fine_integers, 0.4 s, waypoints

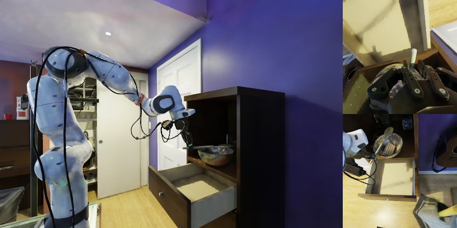R 535 -1 309, 34 -9 -94, 26 96 0, 30. Camera 110 -629 493, 44 90 0, 90 -44 0
53494,-51,30949,3701,27598,-601,2997

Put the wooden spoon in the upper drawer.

53371,-164,30495,3535,27624,-669,23
